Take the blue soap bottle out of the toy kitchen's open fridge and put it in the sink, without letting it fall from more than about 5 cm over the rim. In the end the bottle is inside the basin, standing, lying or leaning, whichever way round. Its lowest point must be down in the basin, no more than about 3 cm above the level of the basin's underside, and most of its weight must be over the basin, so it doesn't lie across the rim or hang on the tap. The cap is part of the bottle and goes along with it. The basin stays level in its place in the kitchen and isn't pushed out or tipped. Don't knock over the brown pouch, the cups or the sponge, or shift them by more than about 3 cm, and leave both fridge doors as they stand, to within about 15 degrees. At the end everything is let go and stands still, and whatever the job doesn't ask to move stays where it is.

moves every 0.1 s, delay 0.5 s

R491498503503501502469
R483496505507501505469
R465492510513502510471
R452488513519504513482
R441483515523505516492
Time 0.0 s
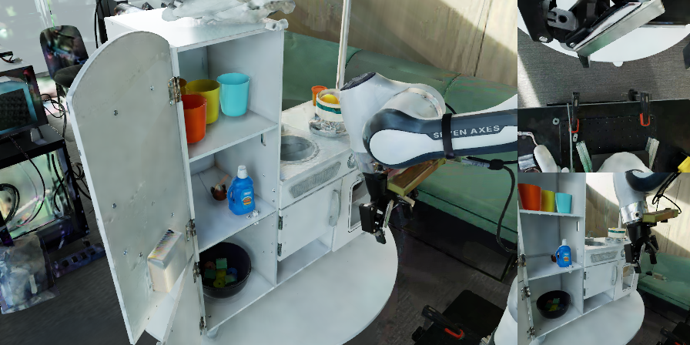C533 R572653421531594487423517439092e644566361

R436480517525506518500
R435478519527506519500
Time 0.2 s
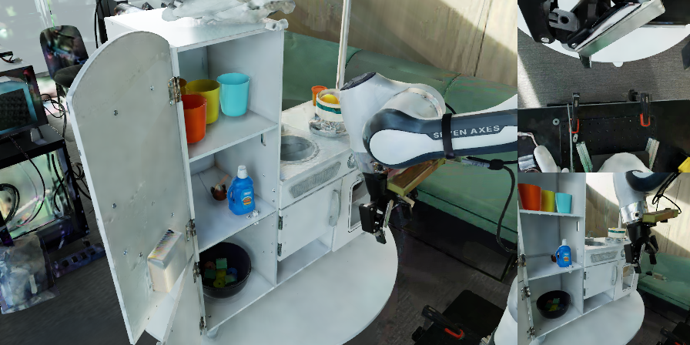C533 R571653421530595488422517439084e644566361

R436478521527506519500
R436478522527506519500
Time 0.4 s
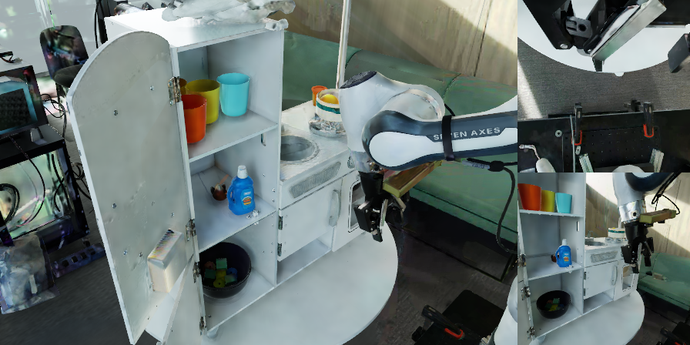C533 R566653423526596493421517441064e644566360

R436479523527507519500
R437481525527507518500
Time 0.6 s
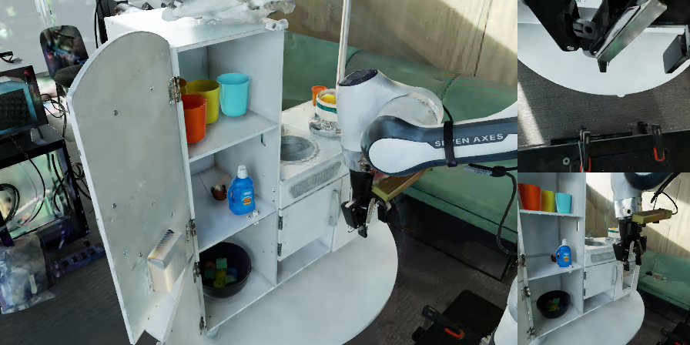C533 R557651426517598503419516444060e644566359

R436483526527507518500
R435484528526506518500
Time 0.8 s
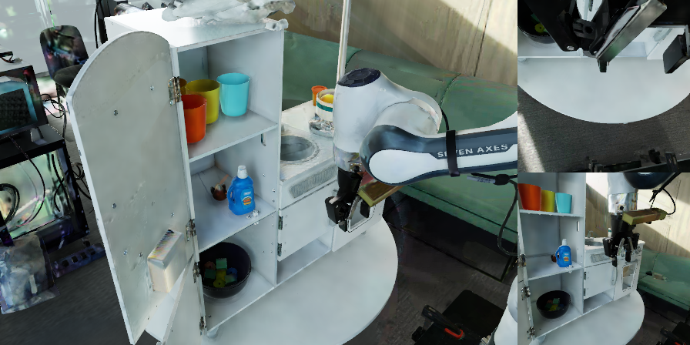C533 R547648428508598516416515448060e644567357

R433484529526506519500
R433483532525505518500
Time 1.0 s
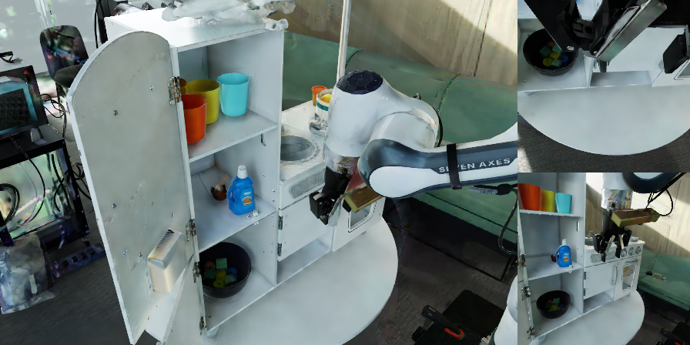C533 R537645431498596529413513452060e643567356

R432482534524505518500
R438483535522504516500
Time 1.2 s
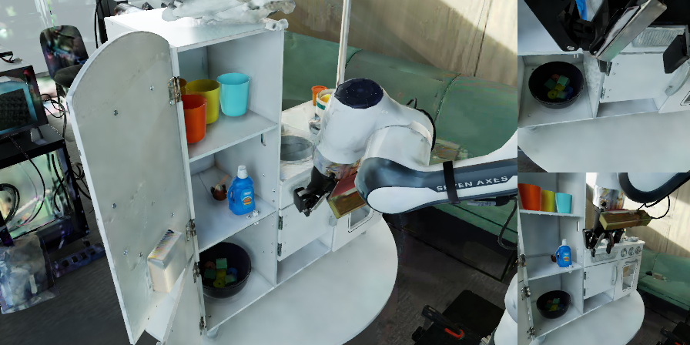C533 R527642434490590543411511456060e640567354

R444484536519504514500
R457486531515503511500
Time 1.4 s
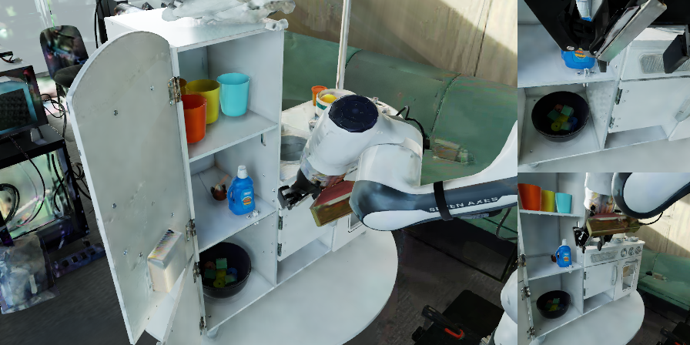C533 R518640438484582556409509460060e635567353

R466486526511502508500
R477488517507501506500
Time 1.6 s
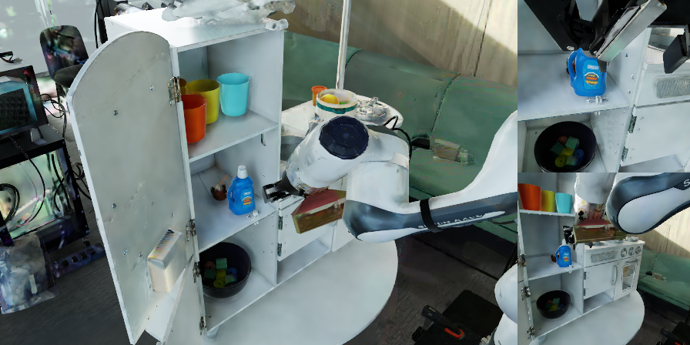C533 R509638442478571567407507463060e629568352

R485490510505500504500
R491491505503500503500
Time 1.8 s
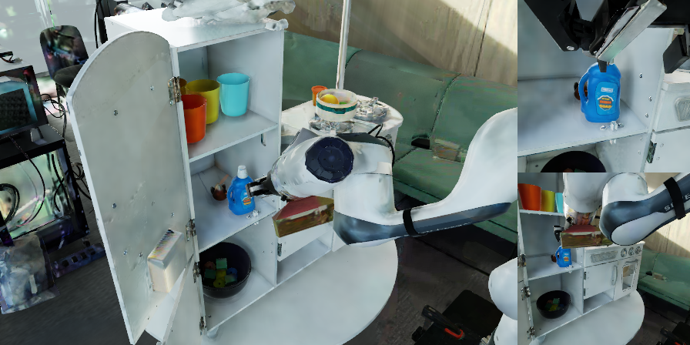C533 R503636445475563573406505465060e623568351

R493493503503500502500
R494493502503500501500
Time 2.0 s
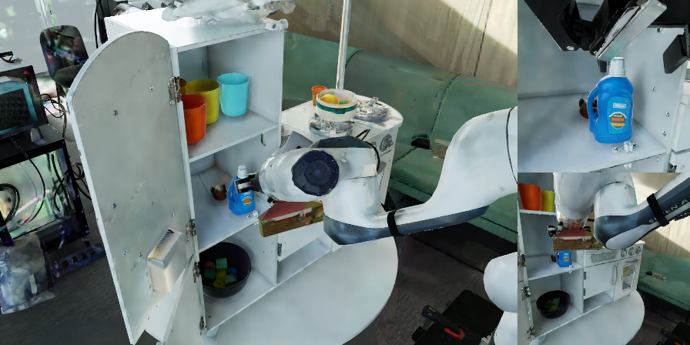C533 R495635451473554580406502467060e614570351

R495494503
R496495503
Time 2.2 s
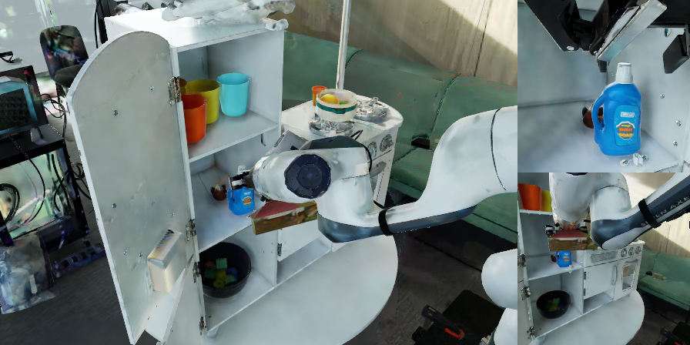C533 R493635453473552581405501468060e611570351

R498496503
R499498501
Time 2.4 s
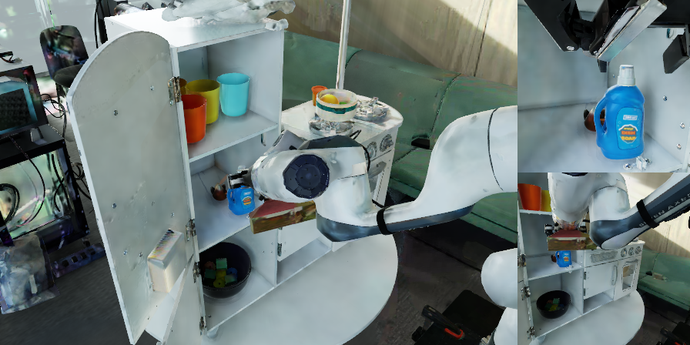C533 R492634454472551581405500468060e611570352

hold
hold
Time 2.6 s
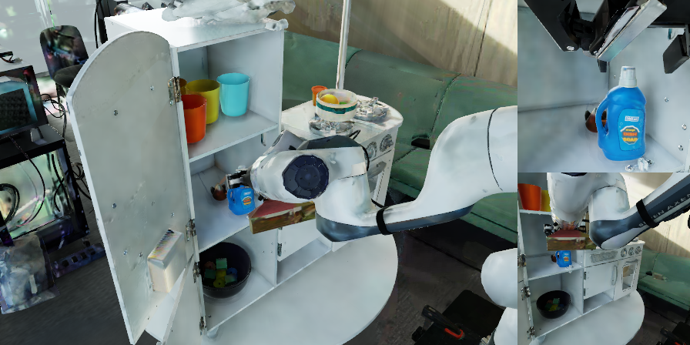C533 R491634454472550582405500468060e610571352

hold
hold
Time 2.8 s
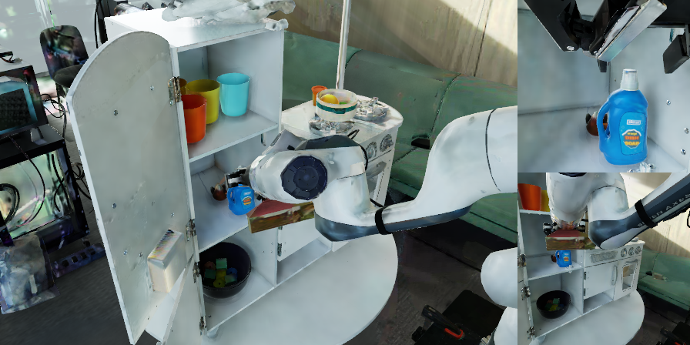C533 R491633454472549582405500468060e610571351

hold
R498505510501500501500
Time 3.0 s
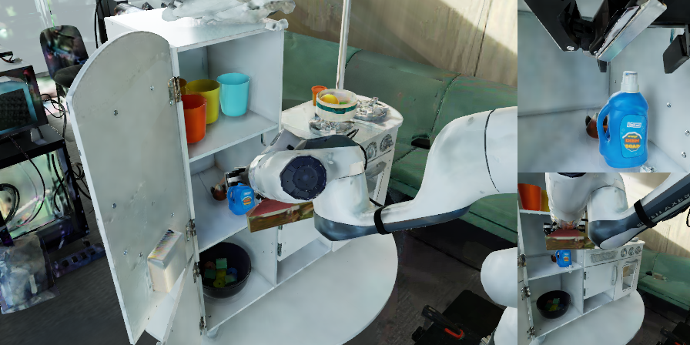C533 R491633455472549583405500468060e609571351

R496510519503500502500
R493515531506501502500
R492517537507501503500
R491514534506501502500
R491510529505501502500
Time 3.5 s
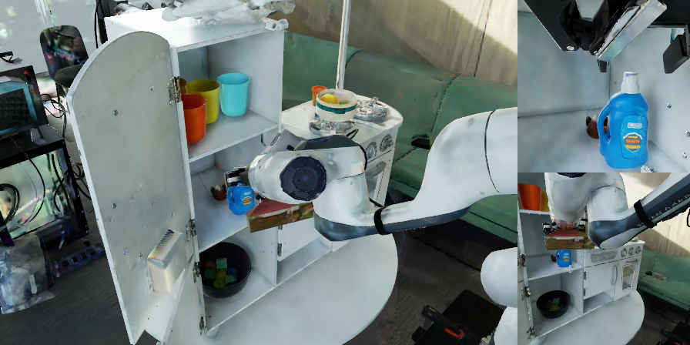C533 R491632455472548583405500468060e609571351

R492503517504501501500
R493498508503500501500
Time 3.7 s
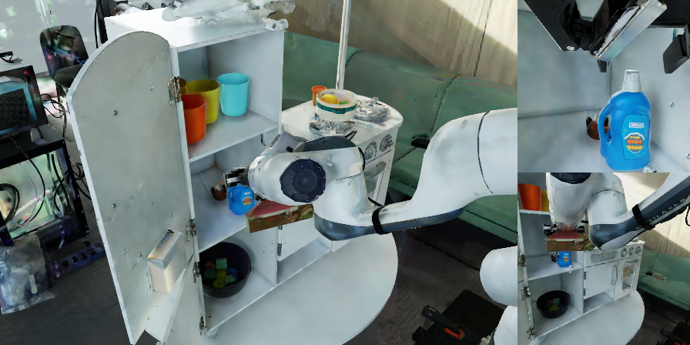C533 R490634457471547583405500467060e607572351

R495495501
R496494499
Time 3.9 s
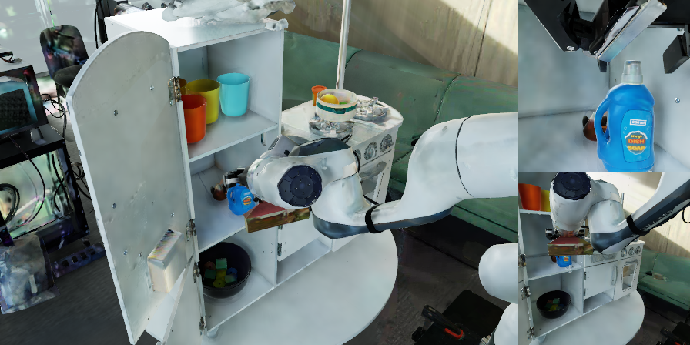C533 R489638463471545585405500468060e601574352

R497494499
R497494499
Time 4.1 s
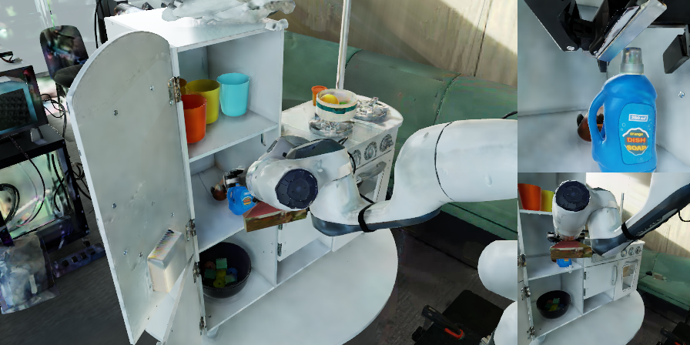C533 R489640468471543586405500468060e597576352

R498495499
R499497500
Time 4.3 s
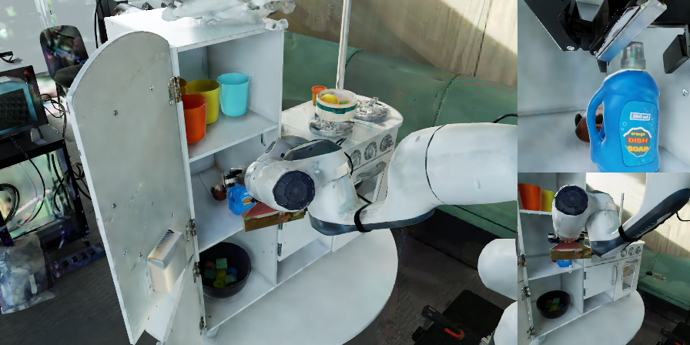C533 R488641469472543586405500469060e595577352

hold
hold
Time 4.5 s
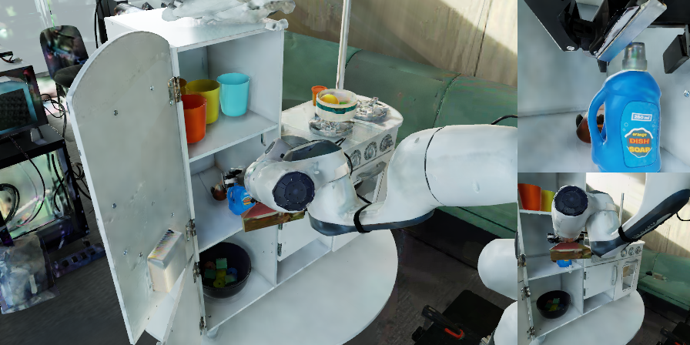C533 R488641469471542586405500468060e595577352

hold
R502499501500500500460
